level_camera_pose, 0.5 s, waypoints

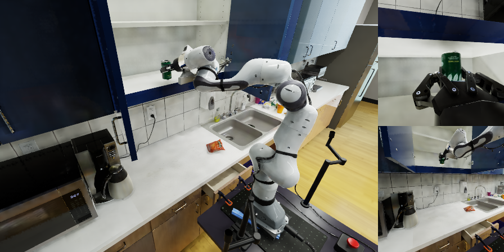R -137 263 1076, -67 37 64, -69 1 -73, 59. Camera 994, 0 52 86, 100 0 0
R466566519433537564431501427059

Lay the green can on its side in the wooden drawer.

R481574508439544566427499432018
